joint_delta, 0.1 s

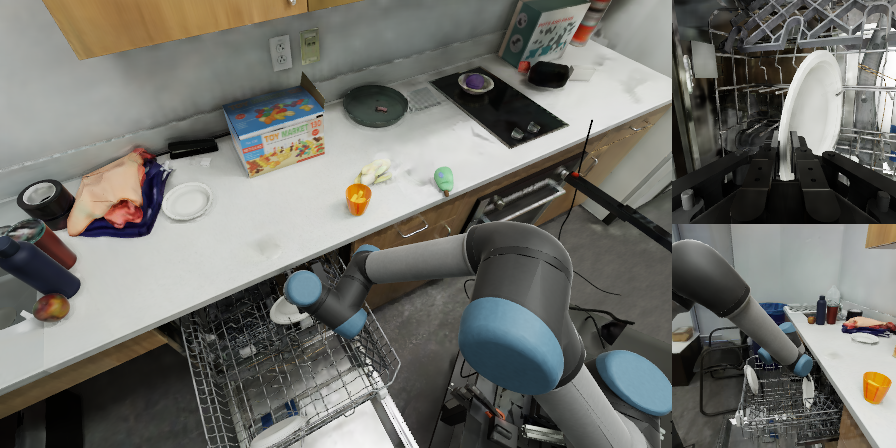R joints -181 -45 93 -160 -105 123, 743 54 -98, 35 -27 -90, -71 55 -44, 8. Camera 438 382 810, 27 -53 -80, -89 -45 0

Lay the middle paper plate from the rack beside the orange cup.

R500491498511500501492
